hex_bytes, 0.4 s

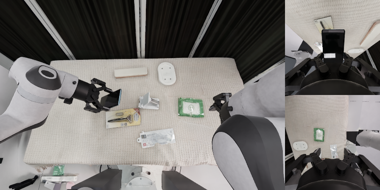R 233 463 84, 0 100 0, 0 0 -100, 85. L -155 592 211, 71 70 -8, 8 3 100, 73. Camera 761, -1 93 37, 100 1 0

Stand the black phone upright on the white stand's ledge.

80080080080080080000468B8B39A48146AC8009C8
